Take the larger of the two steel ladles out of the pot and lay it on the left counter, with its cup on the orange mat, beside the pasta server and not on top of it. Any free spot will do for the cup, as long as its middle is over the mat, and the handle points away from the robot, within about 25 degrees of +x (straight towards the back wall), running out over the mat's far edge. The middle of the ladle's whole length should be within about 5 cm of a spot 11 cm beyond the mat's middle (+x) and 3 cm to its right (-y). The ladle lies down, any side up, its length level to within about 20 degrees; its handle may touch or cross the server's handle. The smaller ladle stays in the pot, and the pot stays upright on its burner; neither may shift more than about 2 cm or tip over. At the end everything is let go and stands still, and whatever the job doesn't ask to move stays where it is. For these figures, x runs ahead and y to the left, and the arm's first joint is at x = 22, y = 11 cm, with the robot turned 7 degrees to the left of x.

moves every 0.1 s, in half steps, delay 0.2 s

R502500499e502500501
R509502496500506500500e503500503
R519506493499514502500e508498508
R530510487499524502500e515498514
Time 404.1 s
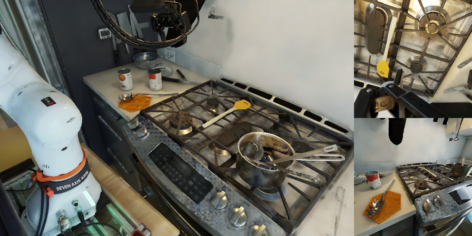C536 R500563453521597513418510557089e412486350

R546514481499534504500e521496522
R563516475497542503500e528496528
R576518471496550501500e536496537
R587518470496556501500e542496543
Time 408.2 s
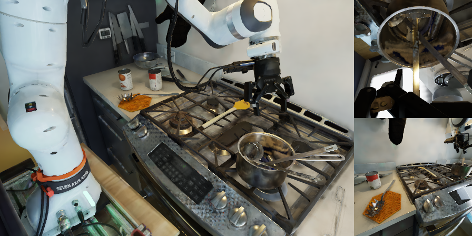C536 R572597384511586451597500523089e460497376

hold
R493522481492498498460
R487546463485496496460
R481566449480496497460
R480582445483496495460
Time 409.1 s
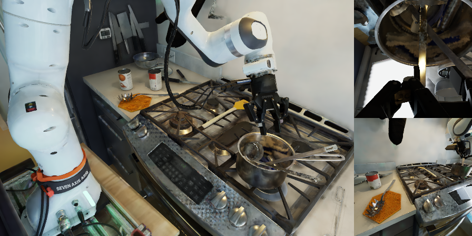C536 R571608374513579440597501523042e463499377

R503570459
R503560466
R501550471
R499542479505498497500
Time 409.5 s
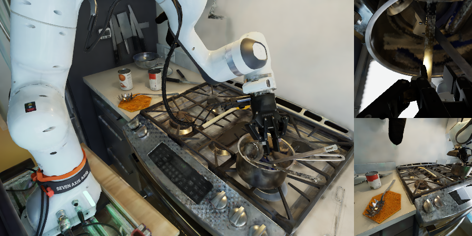C536 R572618366514577438597502525030e466502377

R498534485505498497500
R497530489505498497500
R496528493504496499500
R495522495504496499500
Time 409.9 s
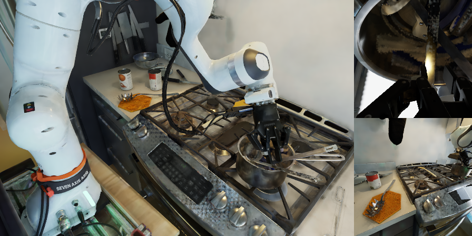C536 R573623362514577438597501524030e469504377

R495522495506496500500
R495522495507496498500
R496524493507496498500
R493520494
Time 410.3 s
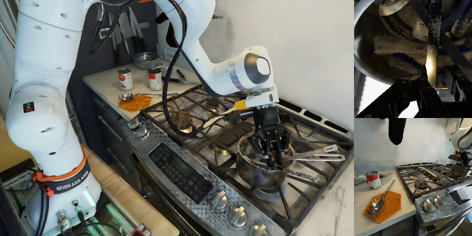C536 R574625361515577438597501525030e470504377

R492518498
R491514502
R491510504
R491510504
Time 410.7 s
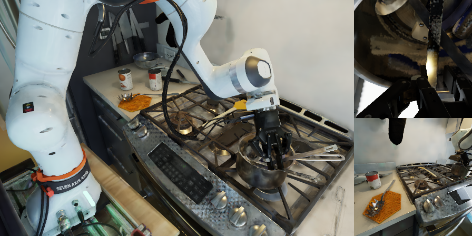C536 R574627360515577438597501525030e471505377

R491510504
R489508503
R491502502
R494498500
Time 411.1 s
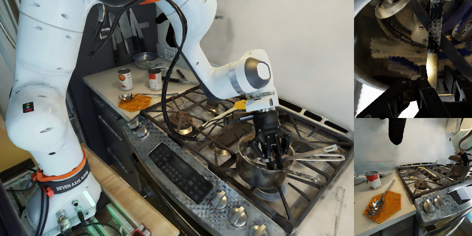C536 R574628360516578440597500526030e471505377

R496492501
R496490499
R496492499
R498494499
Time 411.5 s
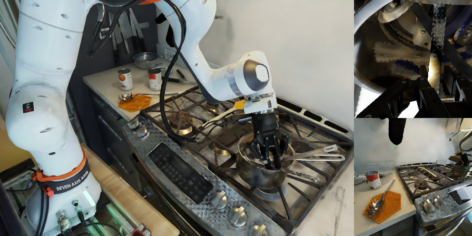C536 R573629360516579440597500526030e471505377

hold
hold
hold
hold
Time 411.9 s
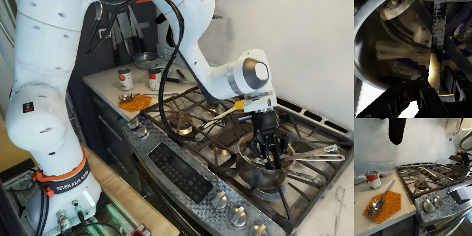C536 R573628360517579441597499526030e470504376

R500502500498500501470
R502502501498500501470
R502502501498500501473
R502502501498500501483
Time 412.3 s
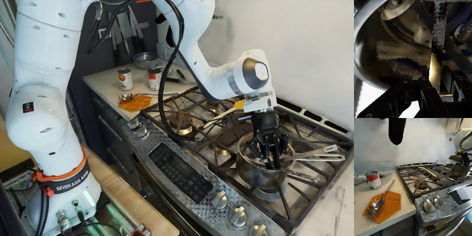C536 R573628360517579441597499526027e470504376

R502502501498500501484
R502502501498500501484
hold
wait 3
R504488499
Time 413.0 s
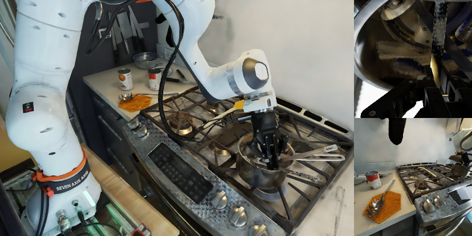C536 R572628360516579440596500526016e470504376

R505476497502500501490
R506450493506500502490
R507426489510500503490
R505394483519502505490
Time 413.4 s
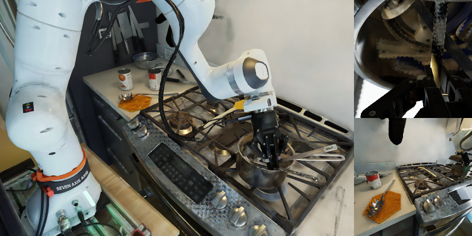C536 R573627360516578440597500526016e469504376

R501370480528502505490
R497358479537502508490
R495354480543500510490
R491384487539500508490
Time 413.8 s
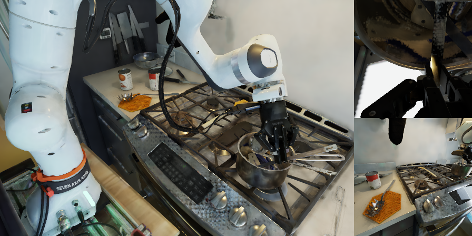C536 R575615357514582444597501526016e466500372

R489414493531498506490
R489454503520498503490
R489482510514500504490
R492494514510500503490
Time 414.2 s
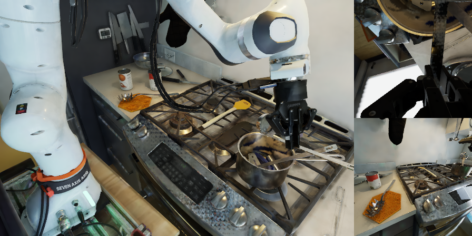C536 R576599353511590457597500526016e458495366

R492498512508500502490
R495496509508500502490
R497496505508502500490
R498494501506502500490
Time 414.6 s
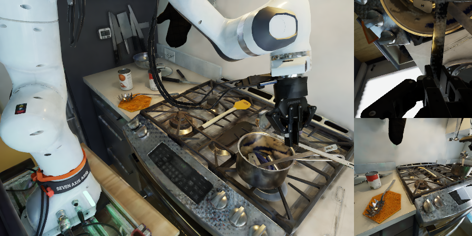C536 R575598354511591459596501526016e457494366

R498492499
R499492502
R499492502
R499494504
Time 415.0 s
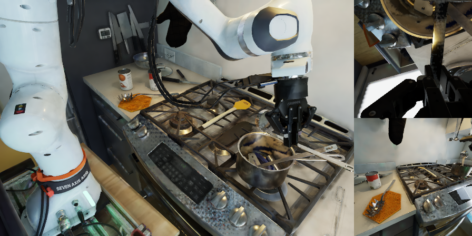C536 R574598354510592461597501525016e457494365

hold
hold
R498504499
R499504498
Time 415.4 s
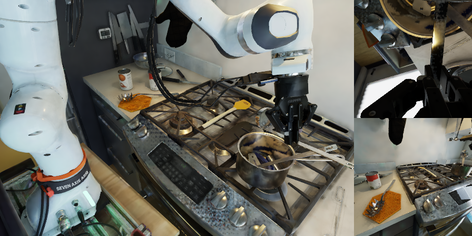C536 R575597355510592462597500526016e456494365

R499504498
R499504498
R498504499
R498504499
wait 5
R500510539501488502490e500502506
R489538648502458507490e501504525
R454574802505416512490e498508553
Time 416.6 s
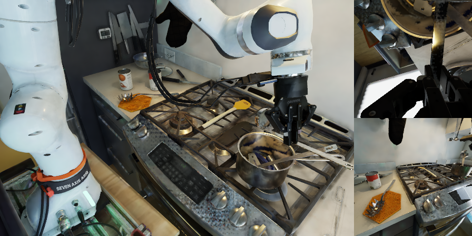C536 R574597355510592462597500526016e456494366

R453570773504426509490e497506549
R387596871505396514490e491510570
R414568750502424509490e495508548
R332588832505390514490e485510564
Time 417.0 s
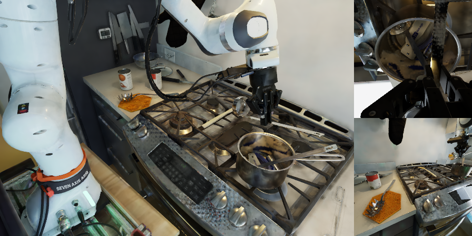C536 R568605391517594469583504556016e455494371

R372562729502416509490e490508545
R266580806505384512490e475510562
R323558711502414507490e482508545
R223568752505388512490e468508556
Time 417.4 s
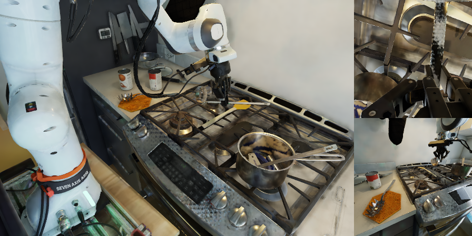C536 R545616437522596482548506588016e453495379

R300548666502418507490e479506540
R228552679506400510490e469508546
R314536613505430505490e479506532
R282536609507424506490e477506533
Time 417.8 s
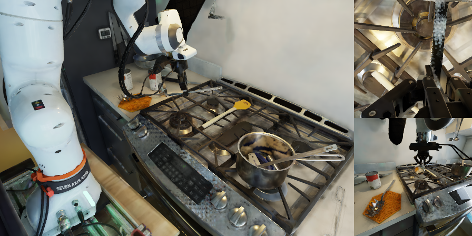C536 R507625472520598496500504600016e448496386

R321528578505438503490e481506526
R381520551504456501490e489506518
R441514526502474501490
R491508512502488499490
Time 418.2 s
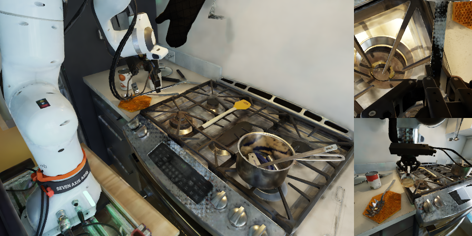C536 R475629488516599505466501594016e444496390

R512506508502494499490
R513506506
R509508506
R507508506
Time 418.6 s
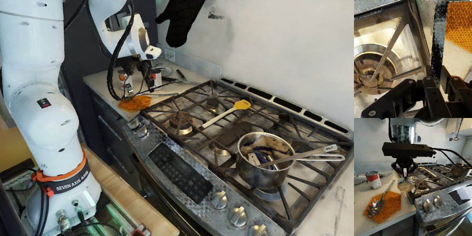C536 R469629489515599506460500592016e443496391

R503506505
R501504504
hold
R501498502
